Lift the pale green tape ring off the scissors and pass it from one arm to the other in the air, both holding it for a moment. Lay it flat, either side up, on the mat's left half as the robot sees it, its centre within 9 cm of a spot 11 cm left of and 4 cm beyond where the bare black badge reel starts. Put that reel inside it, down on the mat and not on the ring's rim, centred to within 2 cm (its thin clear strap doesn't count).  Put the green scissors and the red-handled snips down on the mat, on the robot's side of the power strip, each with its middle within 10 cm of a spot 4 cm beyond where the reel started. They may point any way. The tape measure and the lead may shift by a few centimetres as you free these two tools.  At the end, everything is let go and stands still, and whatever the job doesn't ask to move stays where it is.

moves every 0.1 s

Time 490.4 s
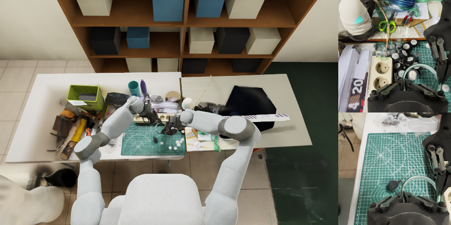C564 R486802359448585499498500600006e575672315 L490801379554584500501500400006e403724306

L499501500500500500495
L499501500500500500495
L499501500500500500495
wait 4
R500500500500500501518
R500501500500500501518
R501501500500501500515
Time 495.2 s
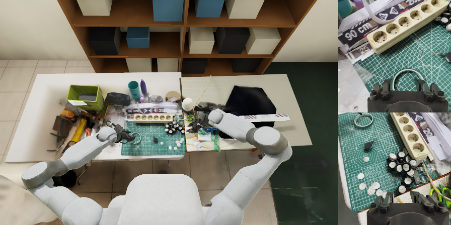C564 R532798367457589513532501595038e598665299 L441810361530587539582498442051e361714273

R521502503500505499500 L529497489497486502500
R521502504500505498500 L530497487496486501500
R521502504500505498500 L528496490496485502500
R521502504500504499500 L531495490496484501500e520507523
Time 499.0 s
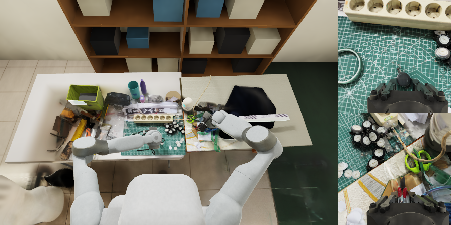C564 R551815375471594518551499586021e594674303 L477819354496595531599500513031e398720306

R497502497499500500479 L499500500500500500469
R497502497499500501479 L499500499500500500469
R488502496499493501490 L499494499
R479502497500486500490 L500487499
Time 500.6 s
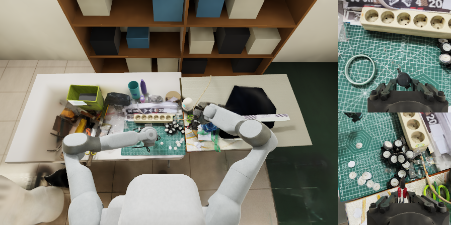C564 R534805372467594507522501597021e587668308 L471809355495595531599500514031e392709307

R496493501 L500498500
R496493501 L499498500
R496493501 L498498500
R496494501 L498498501e500491503
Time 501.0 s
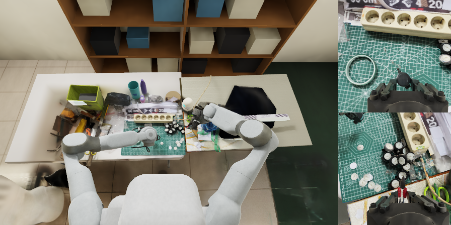C564 R533803372467594507522501597021e587666307 L471808355496595531599500514031e392708307

R498496501 Le501491503
R498497501
R499498501
R498498501
R498498501
R499499501
R499499501
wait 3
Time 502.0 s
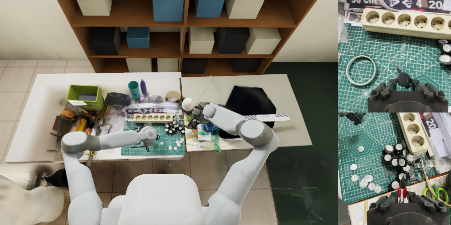C564 R533802372467594507523500597021e587666307 L471808355496595531599500513031e391706308

hold
R487501497500498500490 L485501501
R474502493500497500490 L470501503
R465502490500496500490 L460501505
R476502492500497500490 L476500503
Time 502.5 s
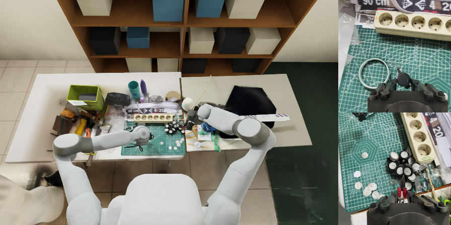C564 R524803370467594507520500598021e584666309 L460808356496595531599500514031e384704304

R476502492500497500490 L477501503
R472503491500496500490 L470501503
R465503488499495500490 L460501505e474501479
R477503492499497500490 L475501503e483504485
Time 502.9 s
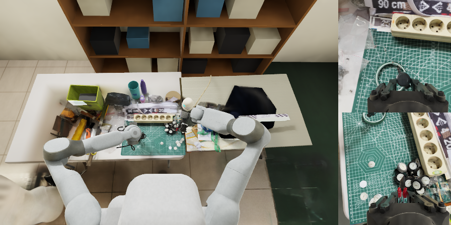C564 R514803366466594505515500599021e580666311 L448808357495595531599501513031e377703298

R475503493500497500490 L484511501
R470504491500496500490 L483521502
R463503487500495500490 L475526502
R464503488500495500490 L483520500
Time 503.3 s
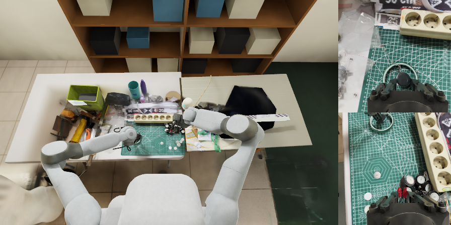C564 R503804363466594504511499599021e574667314 L442815358496595531599500513031e374706295

R462503488499495500490 L493514500
R464504489499496500490 L498511500
R464503489500496500490 L498507500500500500514
R464503489500495500490 L497503500500500500514e500506497
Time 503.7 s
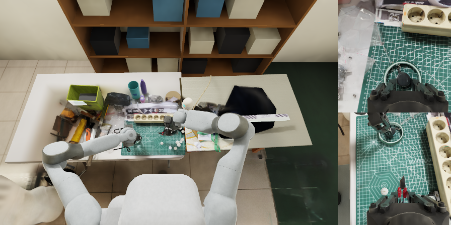C564 R489805359466594502506500600021e567668317 L442819357496595531599500513036e374707295

R464503488500495500490 L498501501500499501511
R465507490500495500490 L498501500
R465510490500495500490
R467511490500496500490
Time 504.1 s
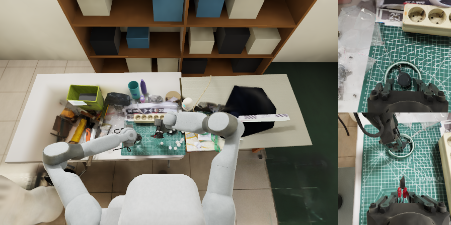C564 R476807355466594500500500600021e558672320 L442819357495595531599500513044e374708294

R474519492 L498486496
R481528495e488530506 L497472492
R485532495e491534504 L501465491
R490523495 L495467491
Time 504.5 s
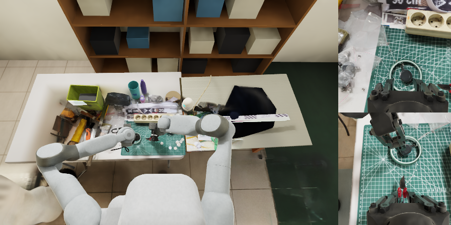C564 R469817353466594500499500600021e553680322 L440809354495595531599501514044e370704291

R496514497 L487468491e480491481
R499509501 L483470493e480493479
R499506501500500500518 L484472493
R499503500500500500518e504509499 L481472492
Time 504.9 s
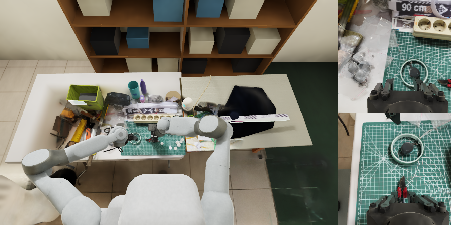C564 R468820353466594500499500600028e553684322 L432798351495595530599501514044e363700283

R500501500500499500515e506508499 L479472494
R500501499500500500505 L480473494
L478472494
L479473495
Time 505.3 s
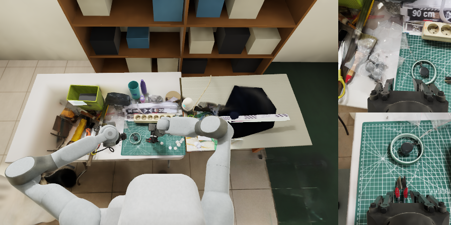C564 R468820353466594500499500600038e554684322 L423787348495595530599501514044e356694275

R507488500 L489484498
R514475501 L498494500
R519466506
R514478505
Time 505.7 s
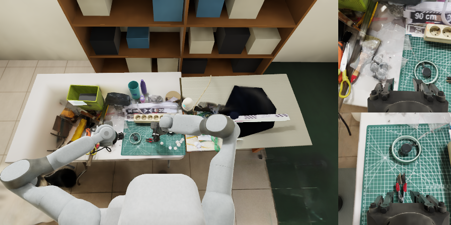C564 R472811353466594499498500600038e559678321 L421784347495595531599501514044e355693272

R520488508500501501482
R529492510499501502482
R538491517500502502487
R526494513 Le500492502
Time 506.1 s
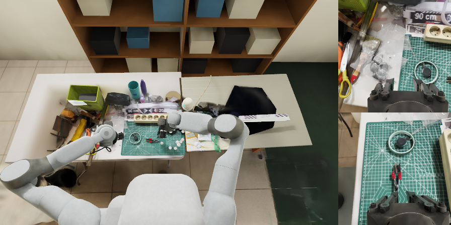C564 R482808357463593499499501600021e567675319 L421784347495595531599500514044e355693272

R526497513 Le500491502
R529497512500501502500
R538497518500503502500
R527498513
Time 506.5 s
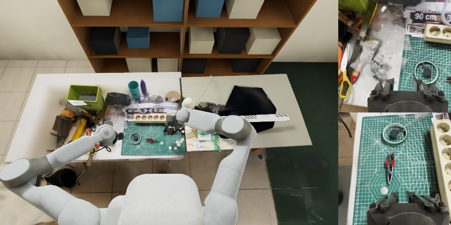C564 R493806361461592499501502600020e573674316 L421784347495595531599501514044e355691273

R526498513
R529497513500501502500
R538497518
R528498513
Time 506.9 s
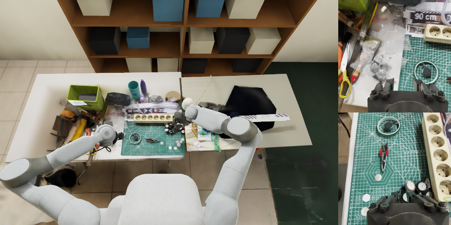C564 R503805366459591499502502600020e578674314 L421784347495595531599501514044e355691273

R525498512500502501500
R529497513500501502500 Le500493501
R540498518500502502500 Le500493502
R527499512
